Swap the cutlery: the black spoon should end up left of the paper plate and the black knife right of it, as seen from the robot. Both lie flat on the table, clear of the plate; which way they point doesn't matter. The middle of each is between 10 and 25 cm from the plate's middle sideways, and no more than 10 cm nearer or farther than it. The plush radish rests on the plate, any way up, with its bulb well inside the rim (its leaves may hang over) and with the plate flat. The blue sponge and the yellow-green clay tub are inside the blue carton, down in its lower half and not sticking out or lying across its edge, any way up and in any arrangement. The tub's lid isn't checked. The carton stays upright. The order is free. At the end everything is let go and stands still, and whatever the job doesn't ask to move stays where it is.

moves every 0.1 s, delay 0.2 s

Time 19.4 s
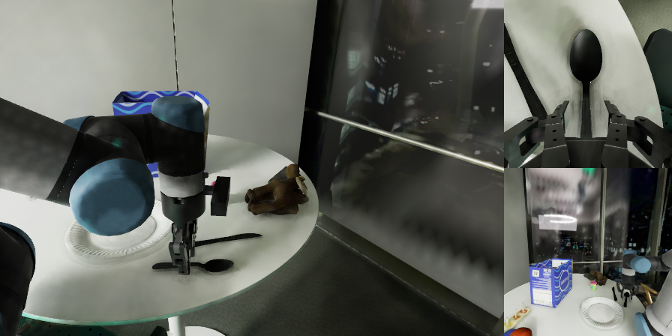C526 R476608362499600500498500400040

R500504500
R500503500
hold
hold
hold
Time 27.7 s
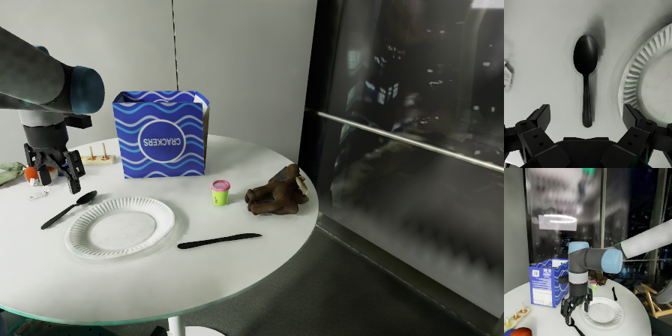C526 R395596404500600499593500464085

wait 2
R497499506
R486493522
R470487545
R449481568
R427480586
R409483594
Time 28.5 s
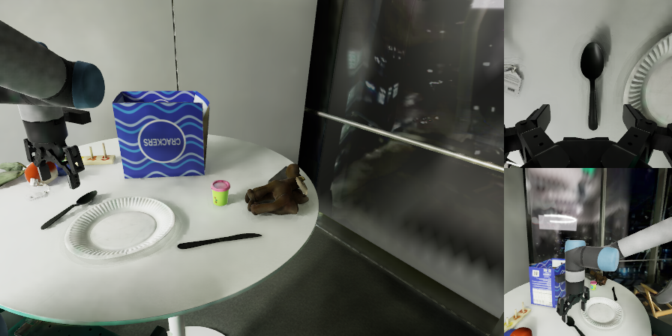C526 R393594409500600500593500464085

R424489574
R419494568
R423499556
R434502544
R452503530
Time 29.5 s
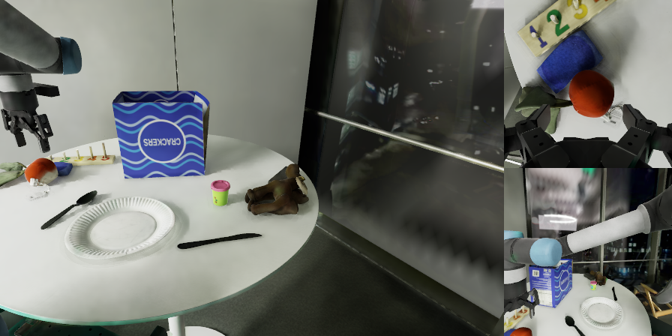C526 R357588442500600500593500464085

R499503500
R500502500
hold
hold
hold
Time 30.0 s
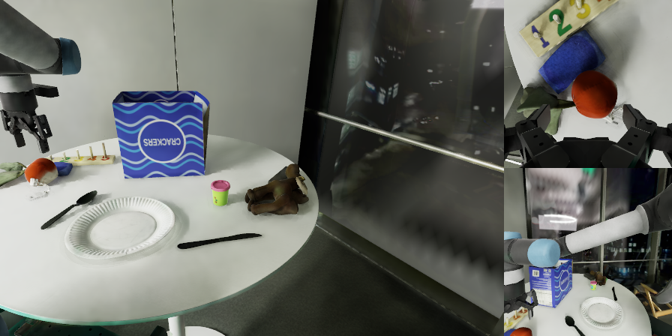C526 R356589443500600500593500464085

hold
R501502499500504500500
R502504498500507500500
R504508497500513500500
R506511496500517500500
R507515495501520500500
R508517495501521500500
R507516495501520500500
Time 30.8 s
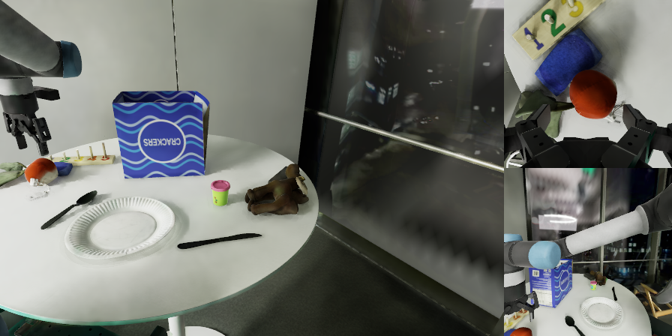C526 R357591442500600499590500456085

R506516497501515500500
R504515498500510500500
R503515499500505500500
R502515499
R502515499
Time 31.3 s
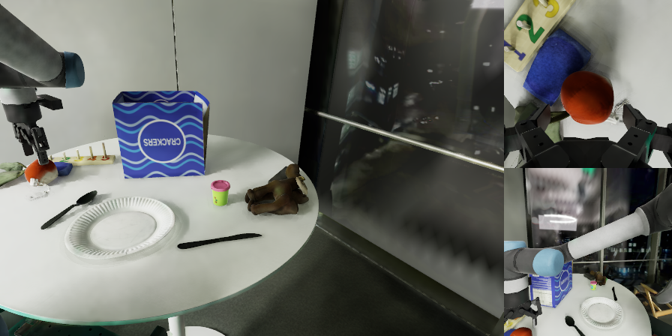C526 R358596441500600500581500441085

R502514500
R502513500
R501512500
R501511500
R501510500
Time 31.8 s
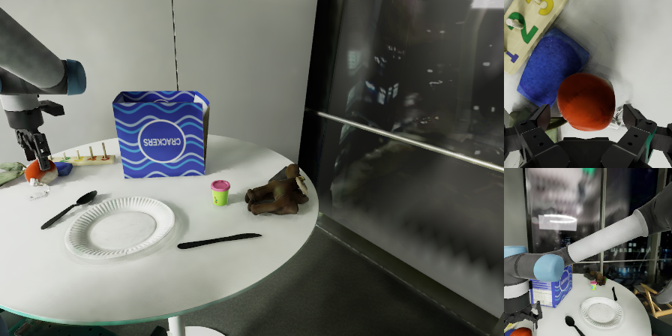C526 R359600441500600500580500440085

R501510499
R501508499
R501508499
R501507500
R501507500
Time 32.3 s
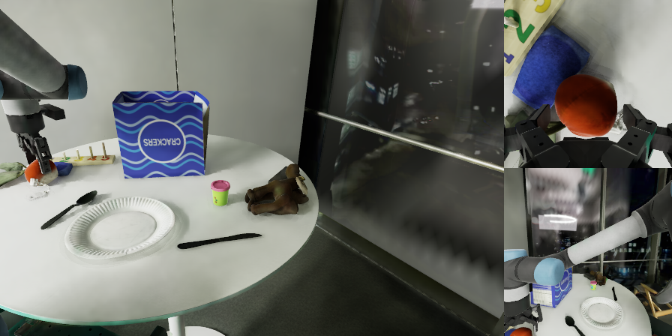C526 R359602441500600500580500440085

R501506500
R501506500
R501506500
R501506500
R501506499
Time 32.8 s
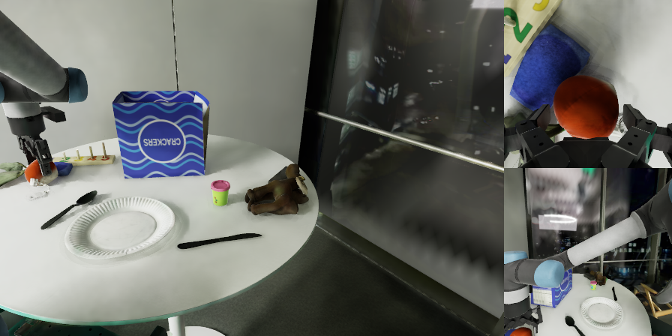C526 R359604441500600500580500440085

R501505499
R501505499
R501505500
R501506500
R501506500
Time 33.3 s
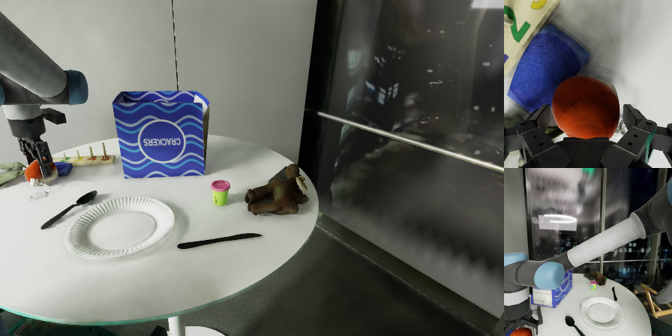C526 R359605441500600500580500440085

R501505500
R501504500
R501503499
R501502499
hold
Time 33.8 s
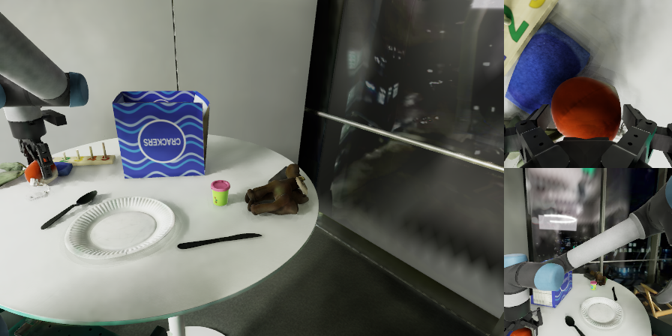C526 R359606441500600500580500440085

hold
hold
R501500500500501500460
R500499501500501500460
R500499501500501500460
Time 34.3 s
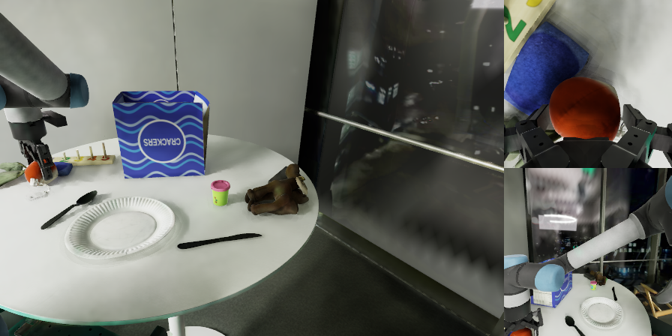C526 R359607441500600499580500440085

hold
R500499500500500500460
R500499500500500500460
R500499500500500500460
R500499500500500500460
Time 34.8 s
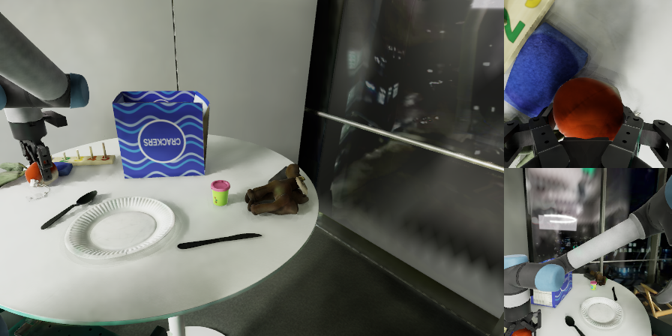C526 R359607441500600499579500439066

R496482504
R487443508
R479404508
R477392505
R481411502
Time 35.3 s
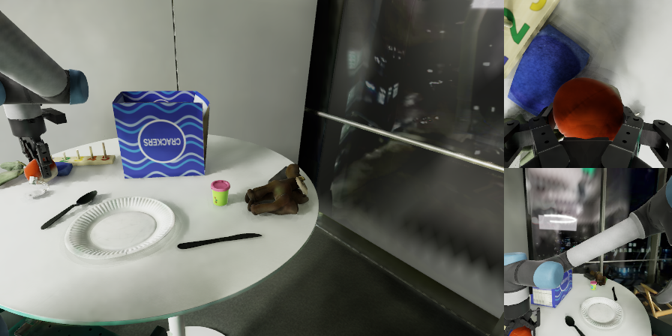C526 R358603442500600499579499439066

R487438499
R493464498
R496481498
R498491499
hold
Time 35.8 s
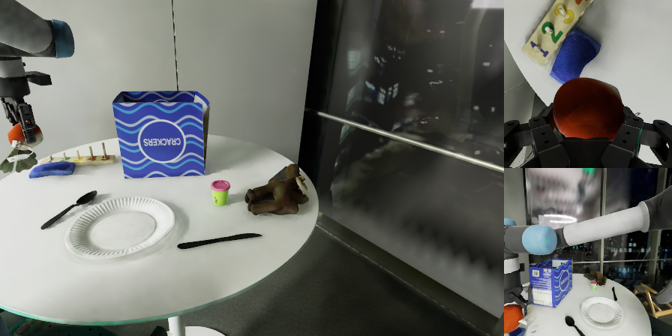C526 R353579443500600499579499439066

R500504500
R501506500
R501507500
R501506500
R501505500
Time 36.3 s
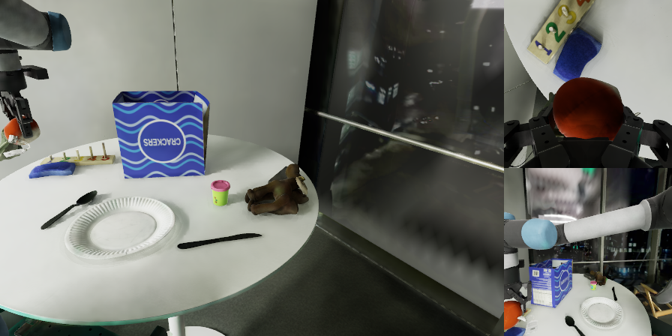C526 R353576442500600499579500439066

R501503500
R501502500
hold
hold
R504499499500499500490
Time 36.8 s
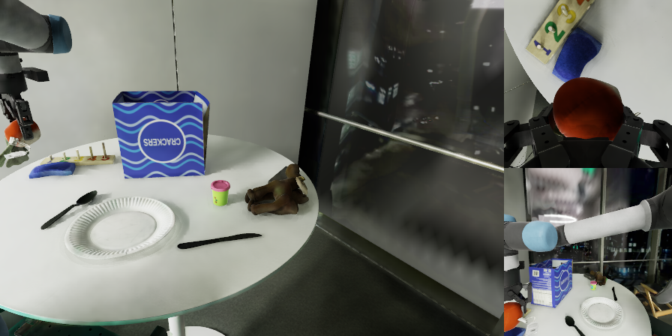C526 R353578442500600500579500439066

R515496493500497500490
R530492484500493500490
R549487471500489500490
R566483458501485500490
R579482443501481500490
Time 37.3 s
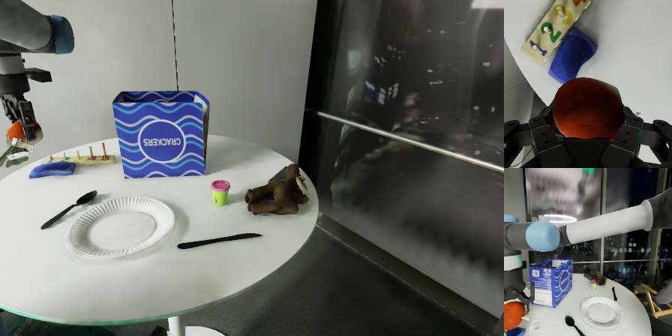C526 R356578441500600499581500441066

R588485430501478500490
R590490418501476500490
R588497409501475500490
R582505403501474500490
R573513401501474500490
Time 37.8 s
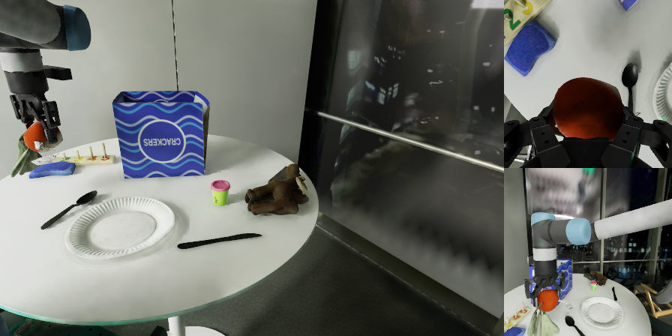C526 R379573424500600499591500458066

R562520404501475500490
R550525410500477500490
R539527421500480500490
R528526435500483500490
R519520452500488500490
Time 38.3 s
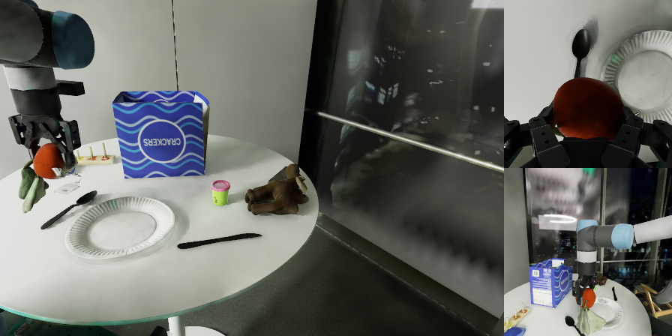C526 R401577395500600500599500483066

R511514469500492500490
R506508482500495500490
R503504491
R501501496
R501500498
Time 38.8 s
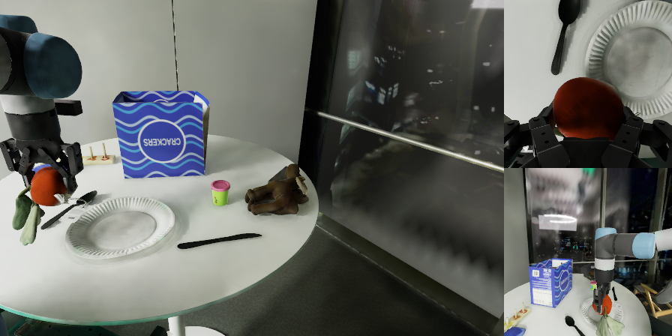C526 R406583381500600499600500495066

hold
hold
R503504500
R505510501
R508514503
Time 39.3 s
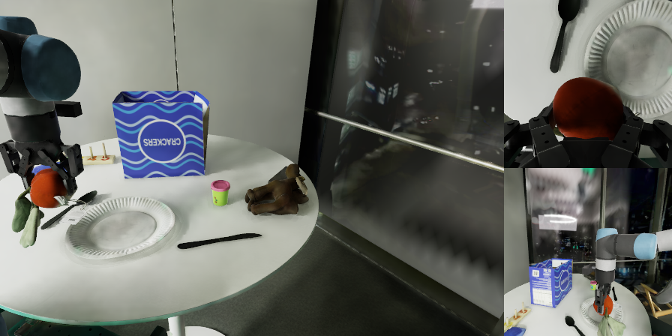C526 R407583381500600499600500496066

R510517504
R513517506
R516516507
R518514508
R520513508
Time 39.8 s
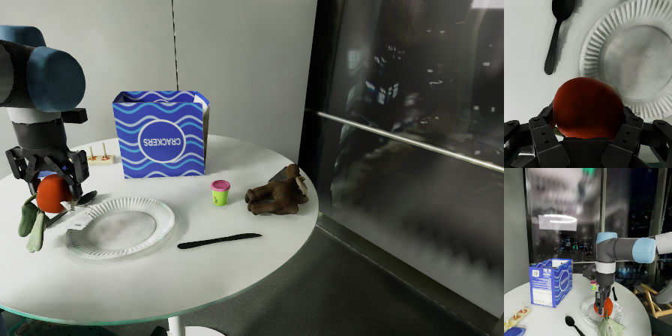C526 R409587381500600499600500496066

R520512508
R520512508
R520512508
R520513508
R520514508
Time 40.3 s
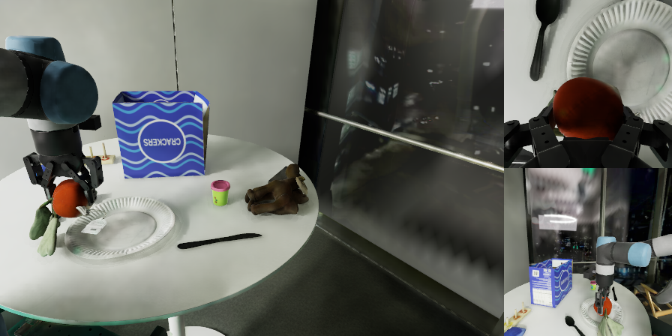C526 R415591383500600500600500496066

R520515508
R519516508
R518516507
R518517507
R517517507
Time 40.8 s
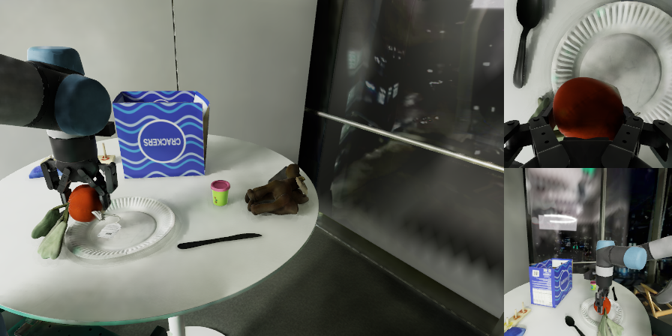C526 R420595385500600499600500496066

R516518506
R516519506
R515520506
R514520506
R511517505
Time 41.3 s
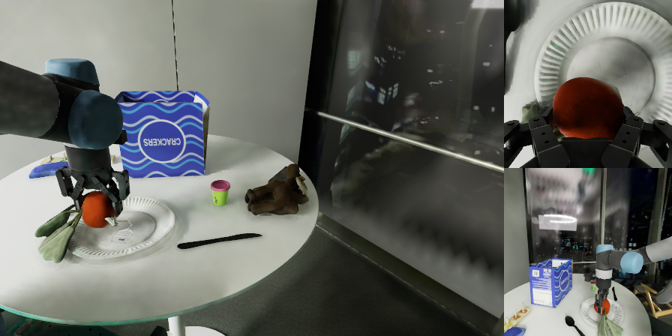C526 R425600387499600499600500496066

R509514504
R507511503
R505508502
R503506501
R502505501
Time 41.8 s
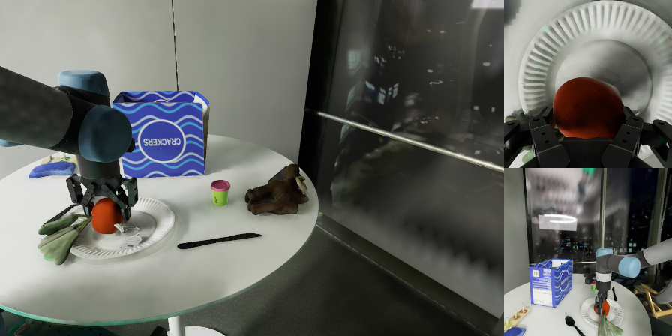C526 R428604388499600500600501496066

R502503501500501499519
R501502501500501499519
R501501501500500499519
R501501501500500500519
R500497501500500500519
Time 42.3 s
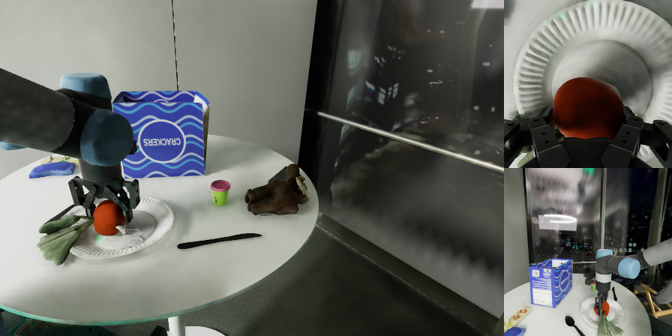C526 R429605388500600500600500496066

R500494501500500500507
R500488500
R500482501
R500478501
R500475501
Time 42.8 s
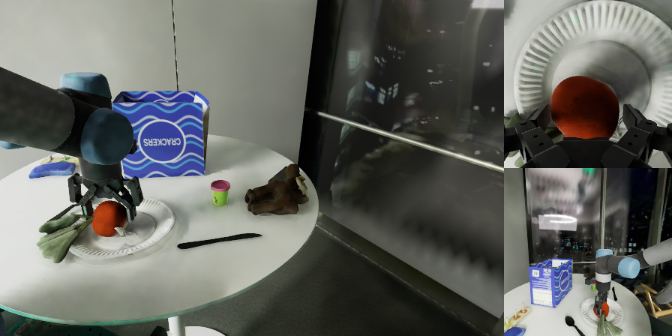C526 R429605388500600499600500496085

R500474501
R500473501
R500473501
R500473501
R500479501
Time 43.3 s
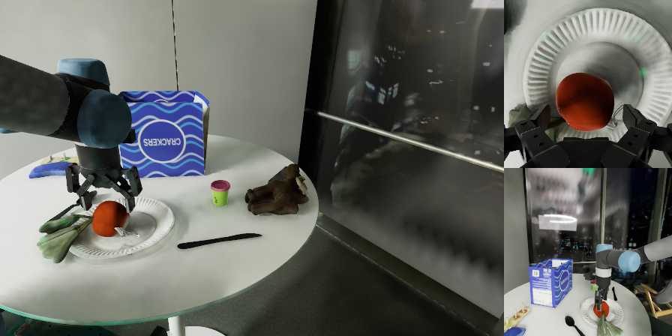C526 R429598389500600499600500496085

R500484500
R500490500
R500493500
R500495501
R500496501
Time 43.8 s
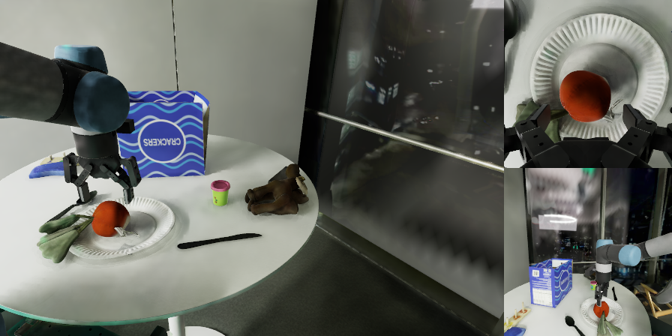C526 R429593389500600499600500496085

R500497501
R500498501
hold
hold
hold
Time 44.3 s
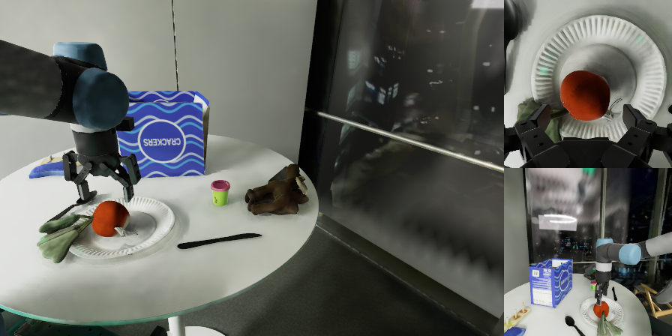C526 R429592389500600500600500496085

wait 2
R497500504500496500500
R488498514500487500500
R474497530500473500500
R457496546500457500500
R439497558500445500500
R423499564500437500500
R415502563500435500500
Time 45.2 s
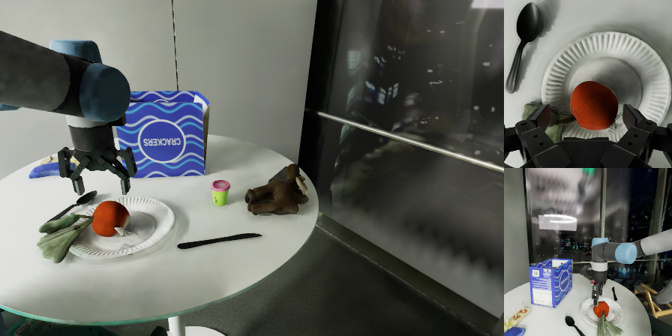C526 R424591395500600500599500515085

R416505556500440500500
R430506542500452500500
R451505528500468500500
R470504516500481500500
R484503508500490500500
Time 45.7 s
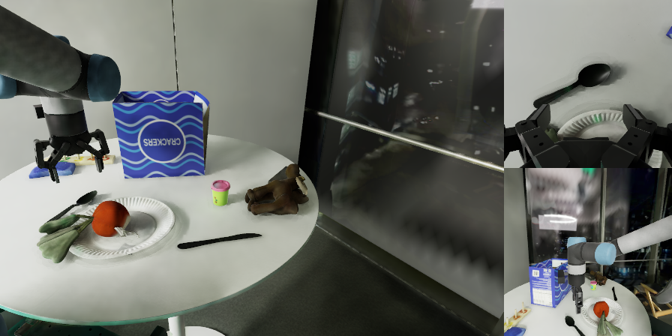C526 R401591412500600500572500569085

R492502504500495500500
R496502502
R498501501
hold
hold
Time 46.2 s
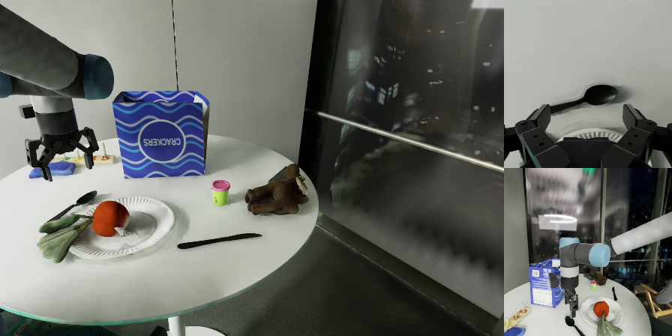C526 R396592415500600500563500578085

R498500506500498500500
R490499521500490500500
R477498542500478500500
R460500565500464500500
R442505584500453500500
R426512595499444500500
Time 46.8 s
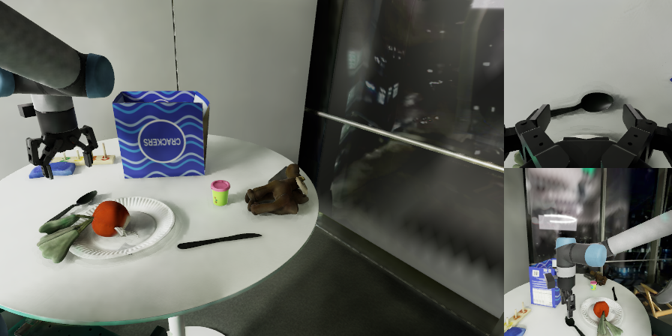C526 R393592420500600500556500583085

R415520597499440500500
R431518574499454500500
R430523565500456500500
R436524553500462500500
R447522542500469500500
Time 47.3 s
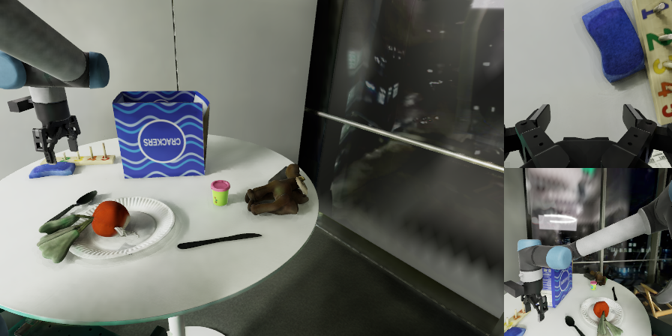C526 R373595446500600500506500600085

R462516529500478500500
R477511517499487500500
R488506508499493500500
R494503503499497500500
R498501501
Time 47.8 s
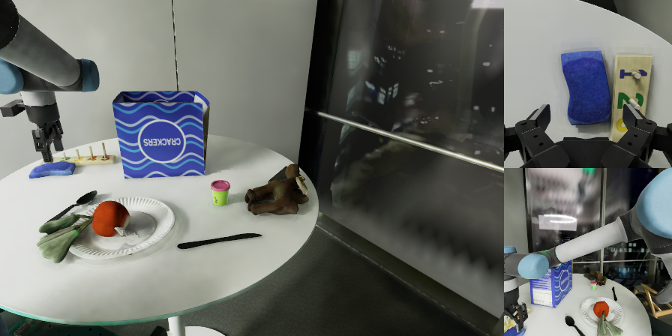C526 R359601458500600500477500597085

R499501500
hold
hold
hold
hold
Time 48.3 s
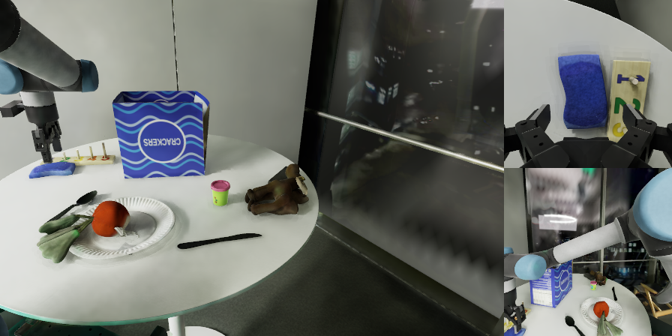C526 R358601459500600500475500597085

hold
R503505499500499500493
R506509499500498500493
R508513499500497500493
R507513500500497500490
R506514500
R505515500
R504515500
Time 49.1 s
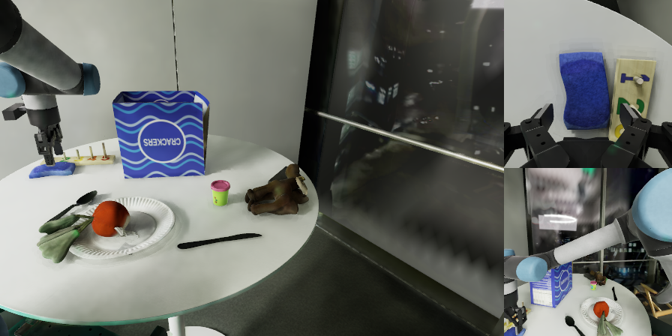C526 R359603458500600500473500596078

R504513500
R503511500
R502510500
R502508500
R502507500
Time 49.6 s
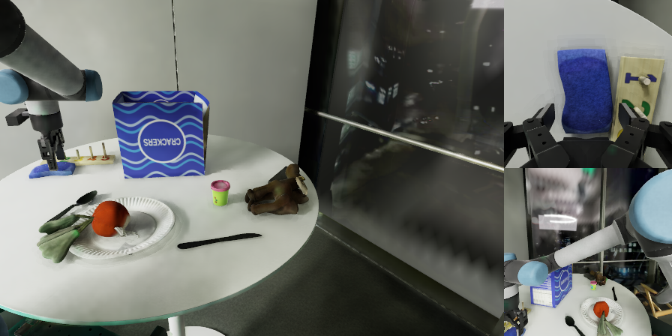C526 R360607458500600500472500596075

R502505498
R503504496
R503503494
R504502493
R504500494
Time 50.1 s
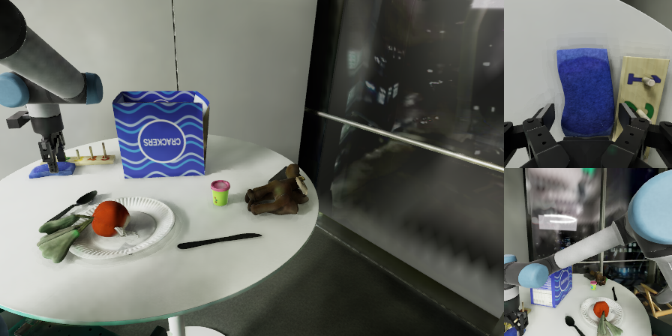C526 R360609458500600499472501596075

R504499494
R504499494
R503499494
R503499495
R503499495
